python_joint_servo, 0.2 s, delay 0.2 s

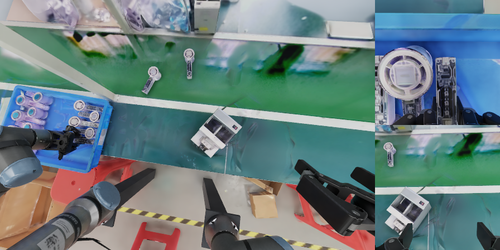R joints -71 -54 -112 -77 82 16, 379 -352 418, 47 1 -88, 1 -100 0, 88. L joints -40 -83 -143 -44 90 140, 310 458 39, -1 0 -100, -100 2 1, 26. Camera 387 -126 654, 13 8 -99, 15 -99 -7
right.servo_j([-1.243, -0.943, -1.950, -1.344, 1.429, 0.276])
right.gripper.move(0.088)
left.servo_j([-0.705, -1.454, -2.490, -0.769, 1.574, 2.444])
left.gripper.move(0.026)

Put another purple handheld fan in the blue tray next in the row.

left.servo_j([-0.710, -1.482, -2.499, -0.731, 1.574, 2.438])
left.gripper.move(0.041)
